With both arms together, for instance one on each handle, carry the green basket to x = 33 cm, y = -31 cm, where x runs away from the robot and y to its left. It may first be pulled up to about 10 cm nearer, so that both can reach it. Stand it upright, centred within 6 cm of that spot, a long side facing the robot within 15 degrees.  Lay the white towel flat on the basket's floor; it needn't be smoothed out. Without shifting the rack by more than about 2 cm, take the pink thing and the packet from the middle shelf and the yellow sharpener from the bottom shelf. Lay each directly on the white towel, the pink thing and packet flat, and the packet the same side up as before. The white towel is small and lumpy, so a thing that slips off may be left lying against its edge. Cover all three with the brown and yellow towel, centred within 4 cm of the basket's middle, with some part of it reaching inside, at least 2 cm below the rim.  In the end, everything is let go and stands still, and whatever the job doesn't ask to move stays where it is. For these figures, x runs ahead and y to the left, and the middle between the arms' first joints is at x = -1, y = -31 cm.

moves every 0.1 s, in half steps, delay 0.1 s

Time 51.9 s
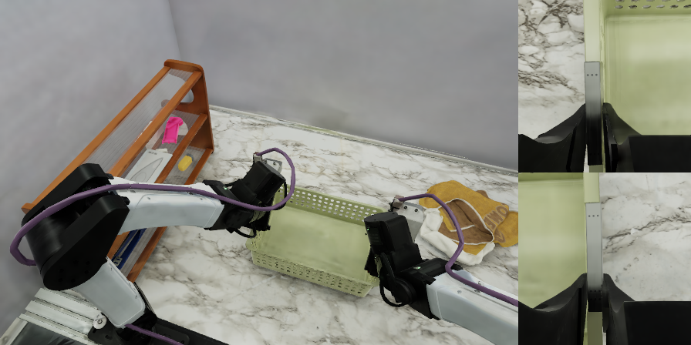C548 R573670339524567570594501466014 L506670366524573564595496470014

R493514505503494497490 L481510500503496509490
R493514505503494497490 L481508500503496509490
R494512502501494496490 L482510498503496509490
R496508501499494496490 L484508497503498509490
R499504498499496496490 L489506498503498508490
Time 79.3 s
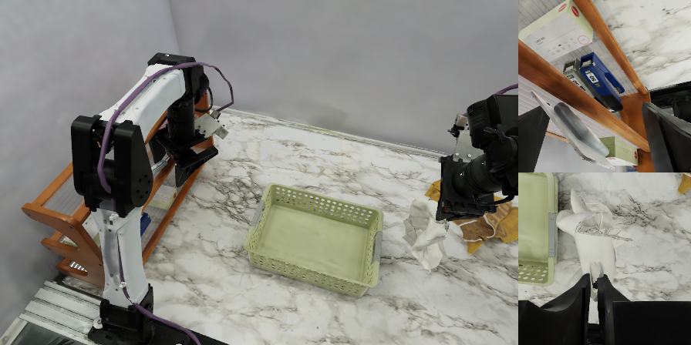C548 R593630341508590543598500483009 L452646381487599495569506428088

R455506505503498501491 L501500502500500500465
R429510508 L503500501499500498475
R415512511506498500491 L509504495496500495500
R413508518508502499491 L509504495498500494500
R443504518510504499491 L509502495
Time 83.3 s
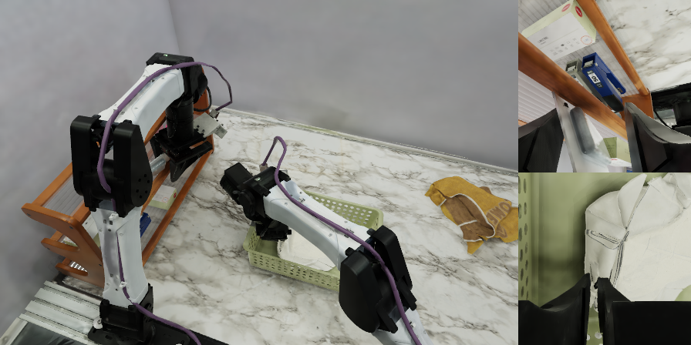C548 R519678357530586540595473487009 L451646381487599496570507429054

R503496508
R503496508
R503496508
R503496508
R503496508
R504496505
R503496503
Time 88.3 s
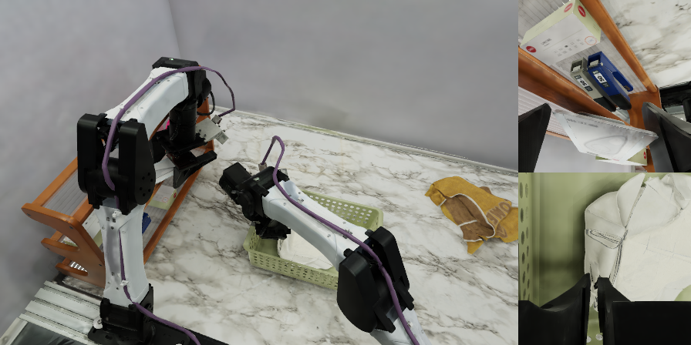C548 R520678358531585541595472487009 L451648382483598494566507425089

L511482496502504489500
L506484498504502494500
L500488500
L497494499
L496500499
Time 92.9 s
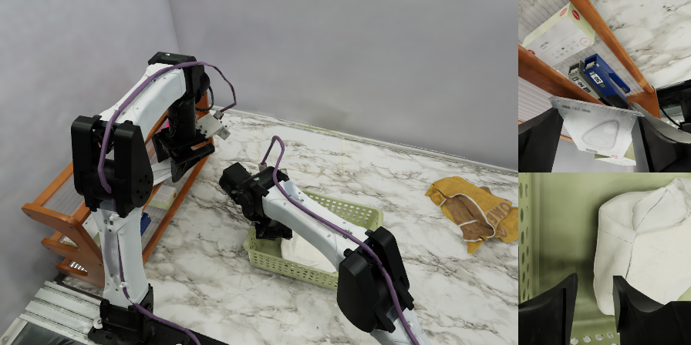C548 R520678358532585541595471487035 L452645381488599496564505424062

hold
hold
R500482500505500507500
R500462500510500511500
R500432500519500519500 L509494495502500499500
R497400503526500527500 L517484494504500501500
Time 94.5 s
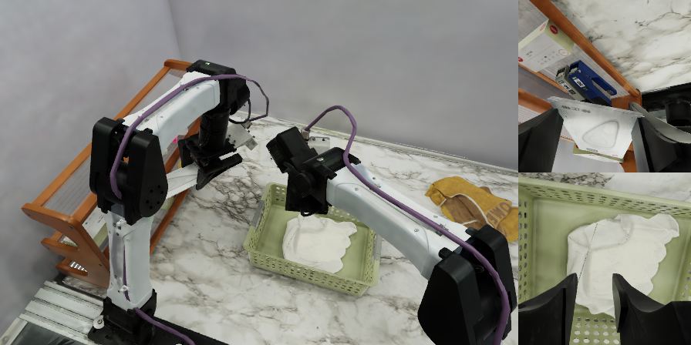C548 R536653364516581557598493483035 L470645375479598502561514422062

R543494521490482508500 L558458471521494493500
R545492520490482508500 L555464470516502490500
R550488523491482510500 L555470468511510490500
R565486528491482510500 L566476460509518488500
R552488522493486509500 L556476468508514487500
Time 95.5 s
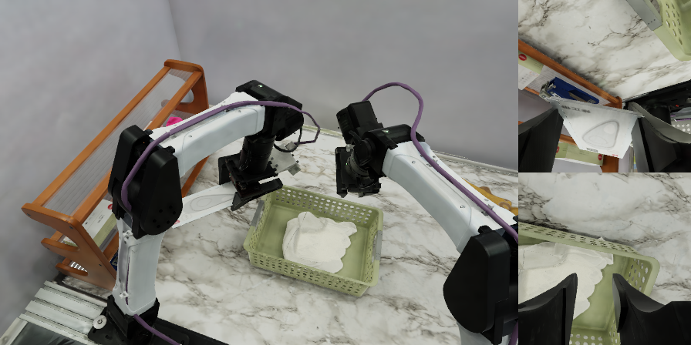C548 R562652373510586550600492494035 L490647363481598505546513412062

R556510514493482509500 L563486469503526480500
R564516514491480510500 L573488466505530477500
R547518513493484509500 L564484471505526477500
R555518512493484511500 L571484473504526475500
R555520512493482511500 L577482477504528475500
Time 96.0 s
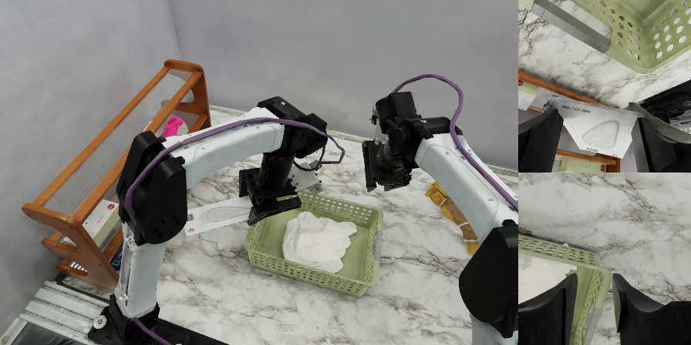C548 R578650375508587548600492498035 L501650356487599505531509406062

R565522511494480513500 L592484472504532475500
R548522511496484512500 L579482477503528478500
R556522508496484512500 L589484482501526478500
R551522507498482511500 L596486490500524477500
R562524508498480511500 L612486488502528476500
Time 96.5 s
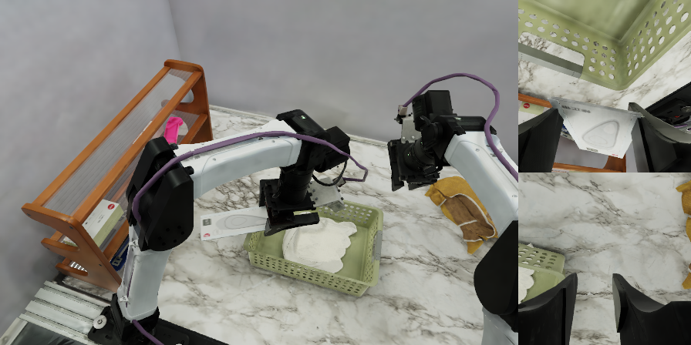C548 R591651376504588547600493503035 L511651351492600506518507402062

R548522509498482511500 L593484487501524478500
R557522505500484513500 L596480483501526478500
R556522504502482512500 L597478485500526477500
R566524502503480514500 L608478488500528477500
R550524504502482512500 L583480484498522482500
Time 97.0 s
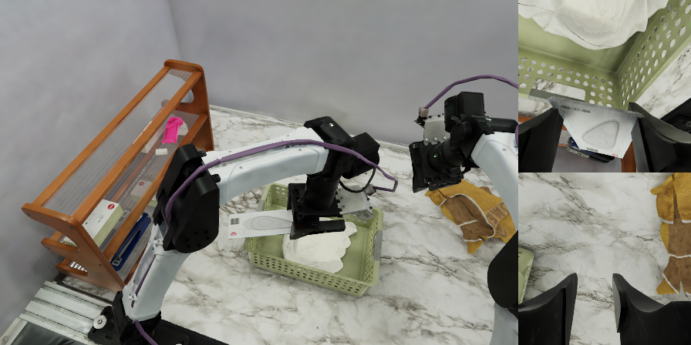C548 R604652376501588547599495509035 L526653349500600507505507400062

R554526502504482511500 L568480483497520484500
R552528503507480513500 L554476483497518486500
R560526502507480514500 L561470485498518484500
R546526505507484514500 L552472486499516485500
R552530503507484513500 L537474485498512488500
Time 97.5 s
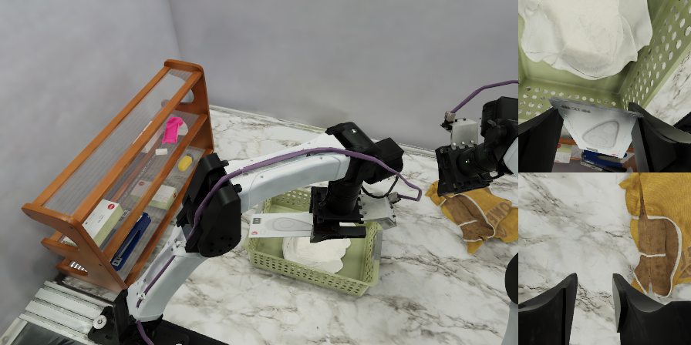C548 R621653373497588547599496514035 L539654348505600506494506400062

R543526508508482512500 L519474487499508490500
R541522509511482513500 L514470493498504488500
R539518510511484513500 L517468494500504487500
R534514512511486513500 L517468494500504487500
R524512513512486511500 L515470495500504487500
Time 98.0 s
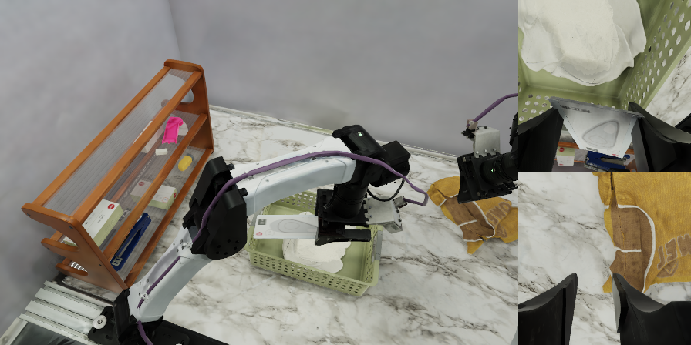C548 R630656371494588548598497518035 L539654347505600505492505400062

R513512514510486511500 L511476496501502491500
R507514513508488512500 L507484495
R508514512508490512500 L505484496
R510516509507492514500 L501488497
R510514509507492514500 L499492498
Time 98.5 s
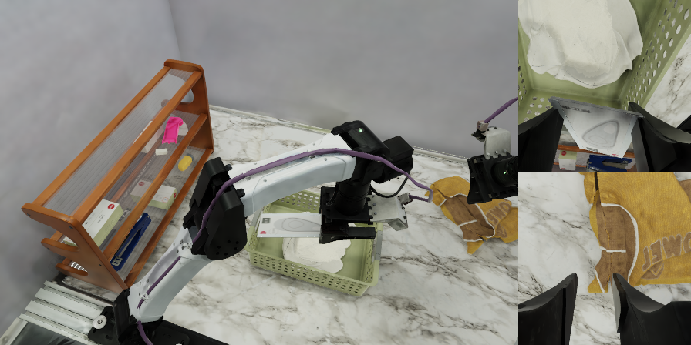C548 R636656371493586550598496522035 L541652346508600504491505401062

R510514509507492514500 L498492501
R501514508507492513500 L498492501
R493514509505492513500 L498494501
R488514508505492513500 L498496501
R486514509505494513500
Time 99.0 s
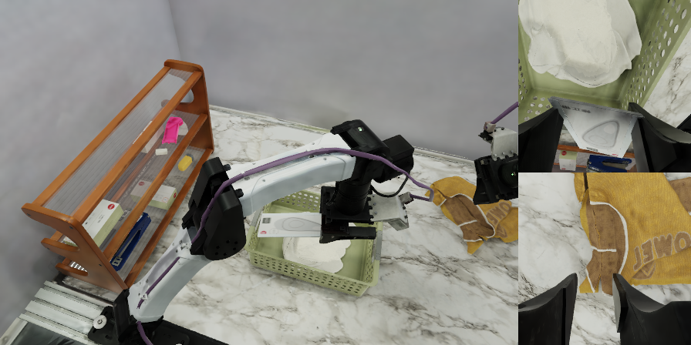C548 R638656372492586551597496523035 L541651346510599505491506401062

R486514509505494513500 L498504501
R486514509505494513500 L498506501
R488514508505494513500 L498506501
R492512507503496509500 L499506503
R498506505502498506500 L499506503
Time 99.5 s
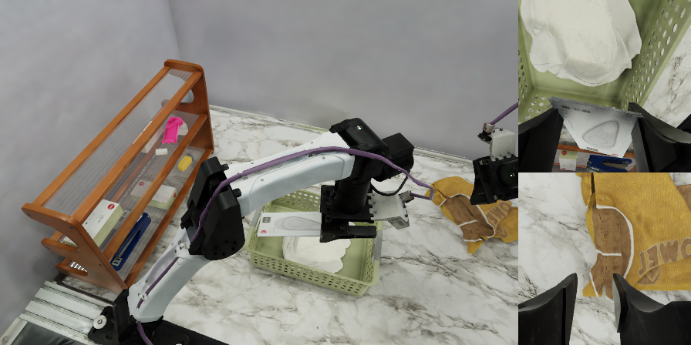C548 R637658372488585551597499524035 L541650346510599505491506401061

R499500504 L498506501
R499496504 L498506501
R501494502 L499506503
R501494502 L501504502
R503496501
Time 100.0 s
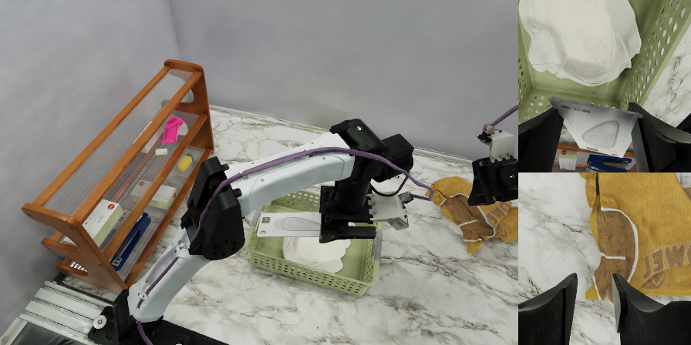C548 R636659372485584552597502525035 L541651346509599505491506401061

R503496501
R503496501
R503496501
R503496501
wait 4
L505520502501506502508
L510540503501512504500
L515562505503518508500
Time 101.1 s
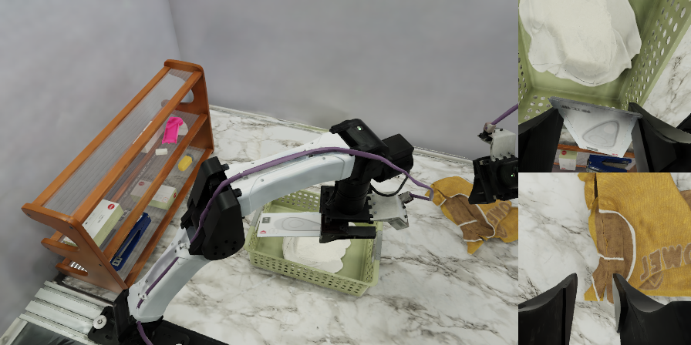C548 R637658373485584553597501525035 L541651346510599505491506401062

L519578506504524511500
L523582505506524511500
L522584503506522511500
L517576500508518510500
L518564502509512507500
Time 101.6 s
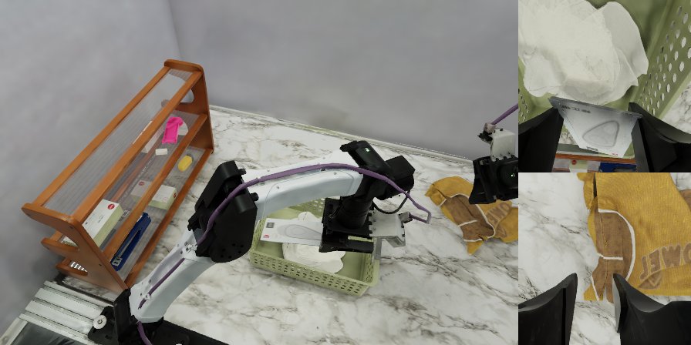C548 R637658373486584552597501525035 L544664346504600506481506402062

L513546502506510506500
L511542502506508506500
L506542500505506507500
L504540501505506509500
L501536497503504508500
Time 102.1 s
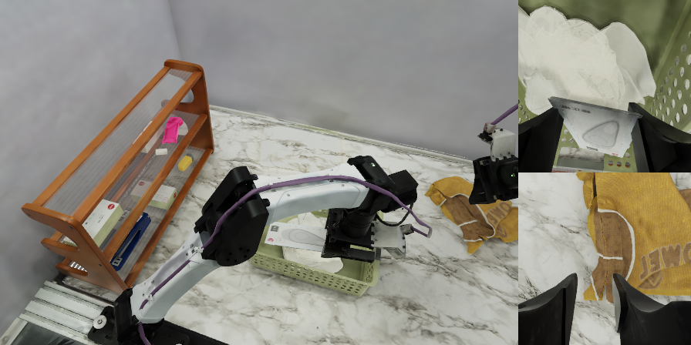C548 R637658373486584552597501525035 L546669347503600509479510403062

L501536497503504508500
L501532497503504508500
L499534498503504508500
L499538496503504509500
L499536496503502508500
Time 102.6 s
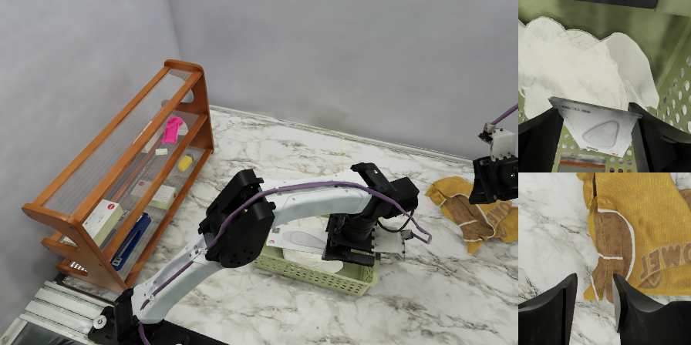C548 R637658373486584552597501525035 L547673347501599511478511403062

L499530496503502508500
L497524497502502506500
L497520497500502506500
L496518495
L494516496
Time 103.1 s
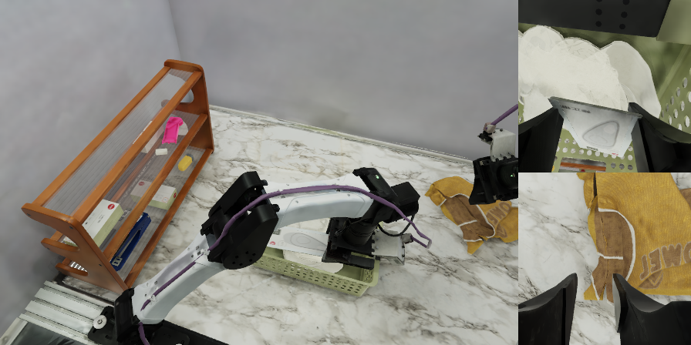C548 R637658373486584552597501525035 L547675347501599512477512403062

L494516496
L496514495
L497510497
L497506497
L497502499
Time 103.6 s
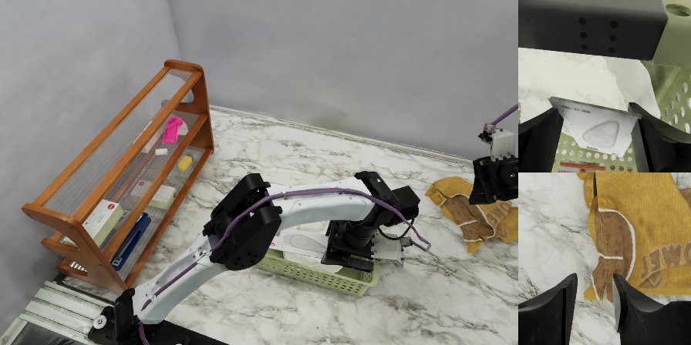C548 R637658373486584552597501525035 L547677346498599512476512404062

hold
hold
hold
L497500499500500500519
L497500499500500500519
L497500499500500500514
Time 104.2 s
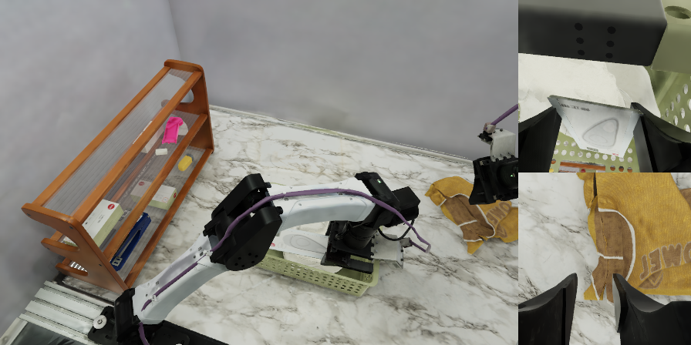C548 R637658373486584552597501525035 L546677346498599512476511404079

hold
L500496500
L500496500
L503496501
L505492502
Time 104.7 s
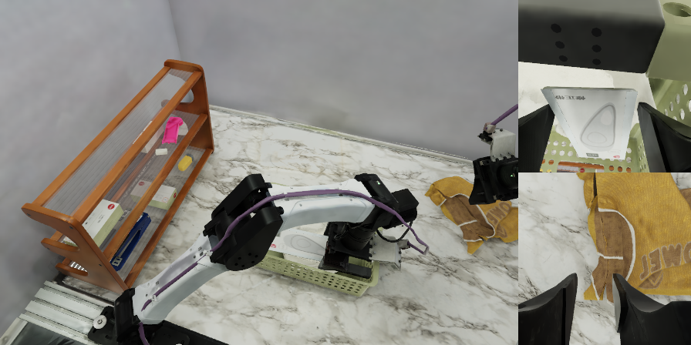C548 R637658373486584552597501525035 L546678346497599512476511403080

L507492502
L505492502
L505492502
L505492502
L504492501
L504492501
L503492501
L503492501
L503492501
L503492501
L503492501
L503492501
L503494501
L503494501
hold
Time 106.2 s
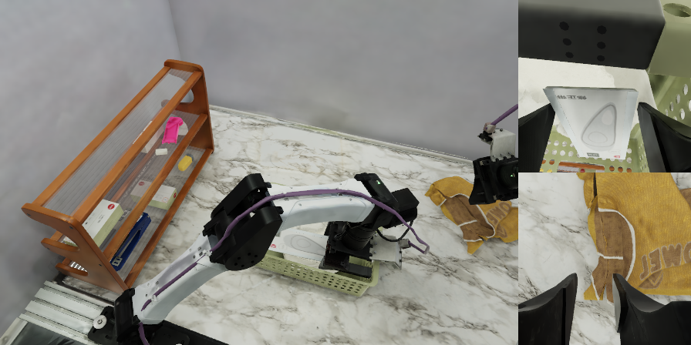C548 R637658373486584552597501525035 L546677346498599512476511404080

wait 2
L502478499
L500456500
L489424506
L474404509
L445398532499502509500
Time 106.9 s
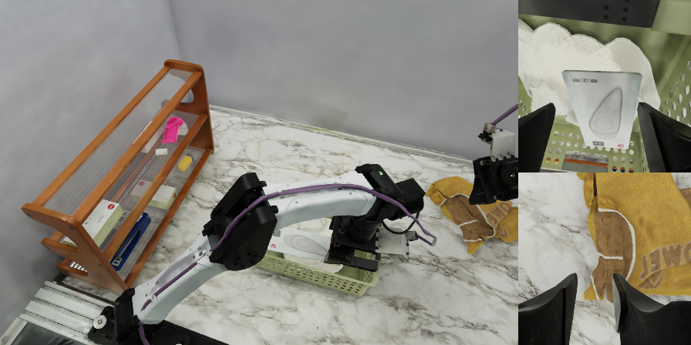C548 R637658373486584552597501525035 L548670347502599513477514404080

L424400554501504510500
L409426572503504514500
L409450585503504516500
L419470583505508515500
L444490558503508514500
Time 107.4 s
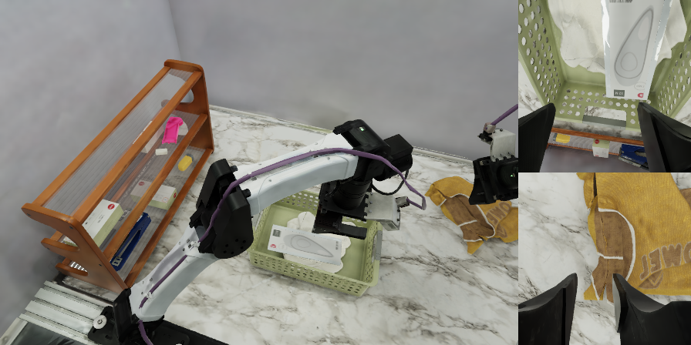C548 R637658373486584552597501525035 L538651359502599516476516404080

L447492555505510513500
L443490556505510513500
L433486568505510513500
L439492557503506514500
L434494559503506516500
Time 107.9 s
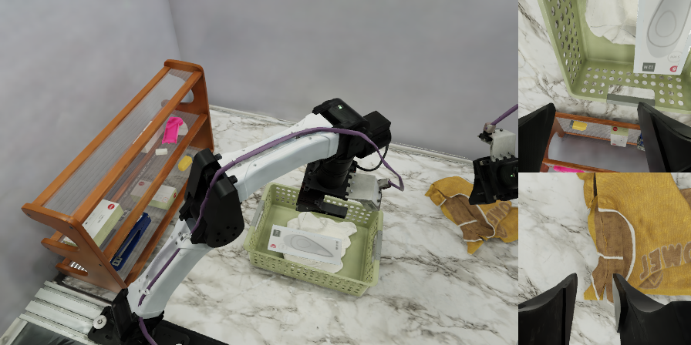C548 R637658373486584552597501525035 L530646369501598521472520406080

L433498555502508518500
L426494562504510518500
L438496547501508515500
L429494552502506516500
L429496552502508516500
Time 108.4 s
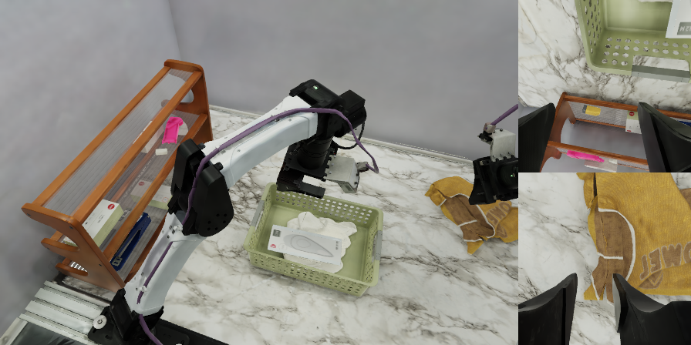C548 R637658373486584552597501525035 L521643379498597524468522408080

L421496557500508519500
L433500545500506517500
L427498545500506517500
L425498541498508520500
L413496547498510520500
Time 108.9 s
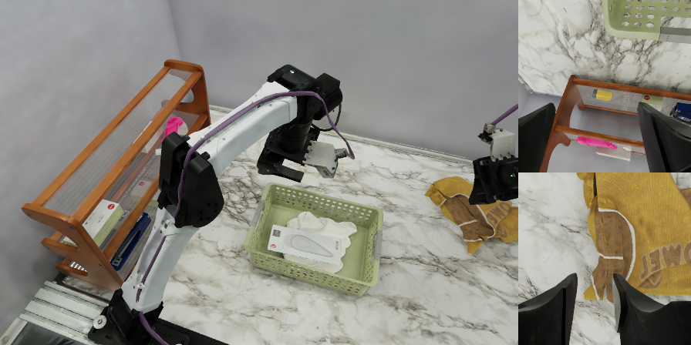C548 R637658373486584552597501525035 L511640387494596527465523409080

L428500538498506518500
L420502539497506520500
L421502536497508520500
L410502540497508522500
L423504529496506518500
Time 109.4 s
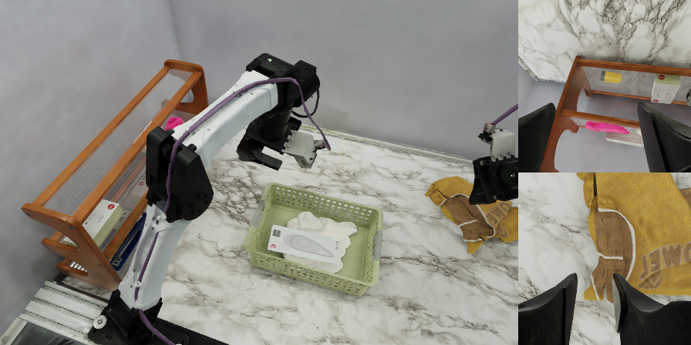C548 R637658373486584552597501525035 L498637395489595528459522411080

L418502533496506518500
L418504533494508519500
L409506536491508522500
L423510527492506520500
L421508523490506520500
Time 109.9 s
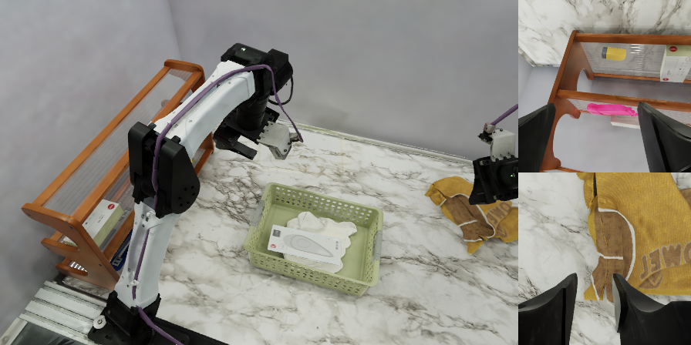C548 R637658373486584552597501525035 L484634402483594529457519412080

L430508518492508520500
L428508517490508520500
L429508516491506518500
L438510515491504516500
L446512510491504516500
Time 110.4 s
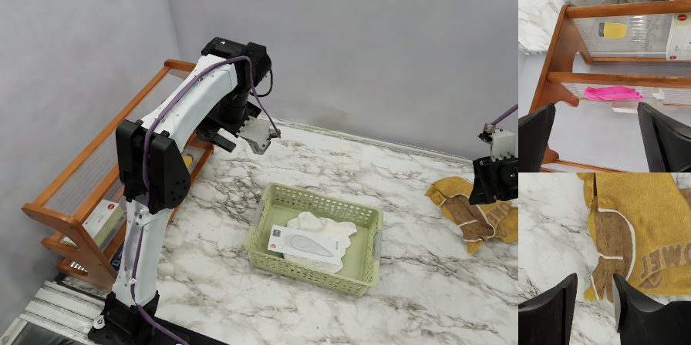C548 R637658373486584552597501525035 L474632406478593529453516413080

L456514507490504514500
L460514506492504513500
L461514503491502512500
L461514503491502512500
L463516504491500512500
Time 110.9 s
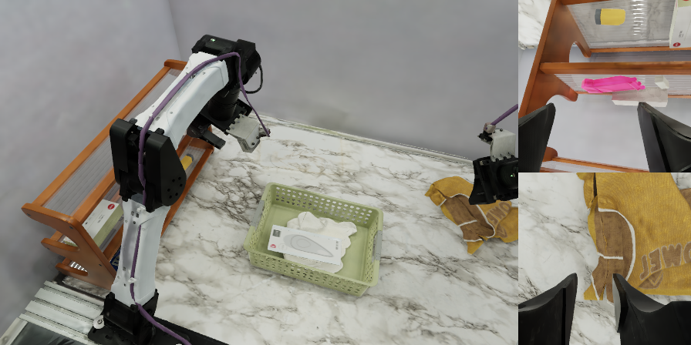C548 R637658373486584552597501525035 L470631407476593528450514414080

L463516504491500512500
L469518502491500510500
L475518500491500510500
L478518499493500509500
L480518498492500507500
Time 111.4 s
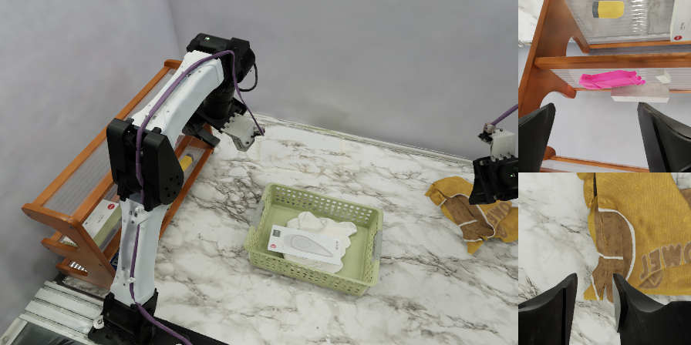C548 R637658373486584552597501525035 L467631408475593528449512415080

L482518498492498507500
L482518498492498507500
L482518498492498507500
L487518498494498506500
L493518498493500505500
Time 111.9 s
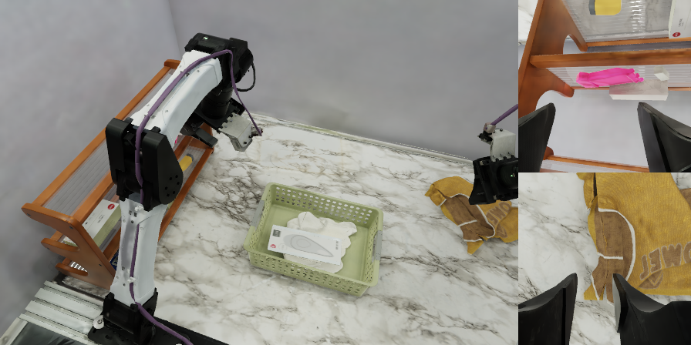C548 R637658373486584552597501525035 L465631408473592527450511414080

L499516498
L503510501
L503510501
L503508501
L503508503
L503508503
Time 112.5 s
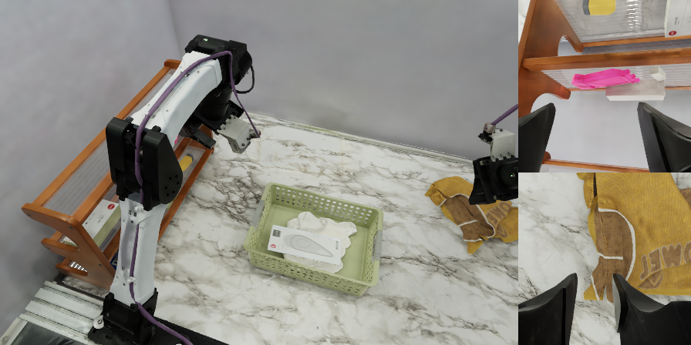C548 R637658373486584552597501525035 L465633408472593525449508414080

L503504501
hold
L503494501
L503494501
L502494499
L500494500
L501494502
L500494500
L502494499
L500494500
L500494500502500499460
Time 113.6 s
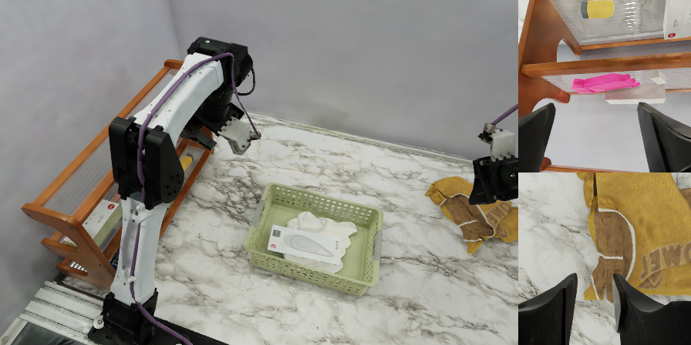C548 R637658373486584552597501525035 L465634408472593524449507414080

L500496500502500499460
L501496502502500499460
L501496502502500499460
L502496499502500499463
L500496500502500499481
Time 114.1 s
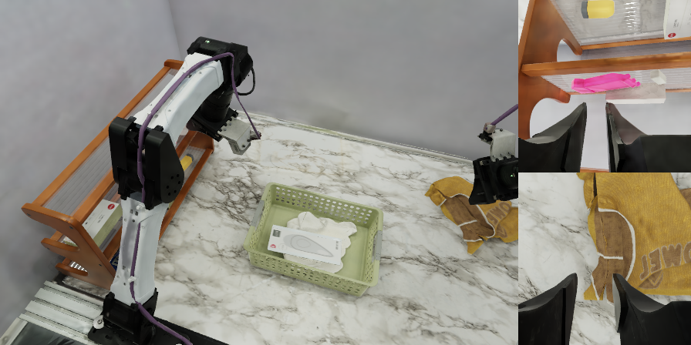C548 R637658373486584552597501525035 L465634408472593524449507414000

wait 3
L499506522503496497500
L497516541504492494500
L495526565507490491500
L491552577505486490500
L485570571499488490500
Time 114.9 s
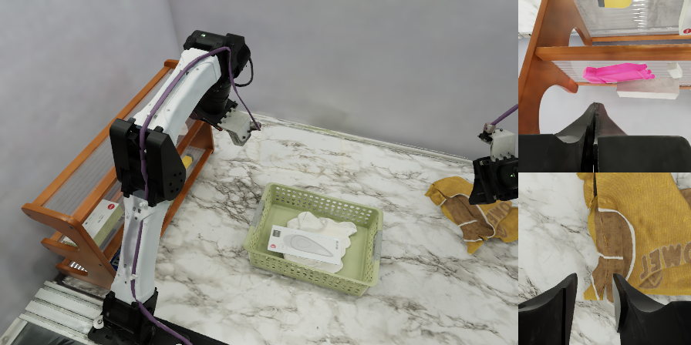C548 R637658373486584552597501525035 L464631414474592530452514414000

L482570564500490487500
L476560547497494484500
L470550536494498483500
L477552525491502486500
L486556520488504489500
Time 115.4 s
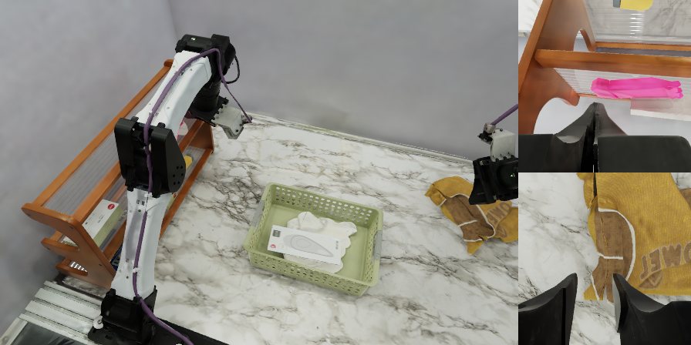C548 R637658373486584552597501525035 L458639423479594528458518411000

L489556517489502493500
L488558515488500496500
L491556512489500498500
L501556508489502498500
L499548509494500502500
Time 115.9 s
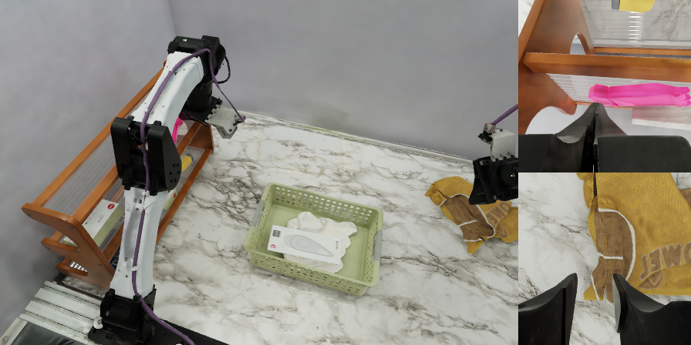C548 R637658373486584552597501525035 L455641424480594527458517411000

L493544509496500508500
L484540510501498515500
L479522514507496521500
L474510516512496523500
L473502514515496524500
